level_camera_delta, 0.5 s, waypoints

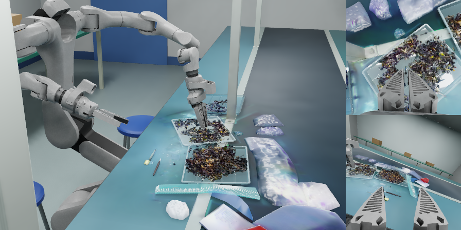R -191 617 1513, 91 34 -22, -11 -31 -94, 119. L 147 782 1890, 22 97 -12, -49 0 -87, 14. Camera 805, 0 36 93, 100 0 0

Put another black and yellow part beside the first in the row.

R500500500500500500501 L501501501500500500486
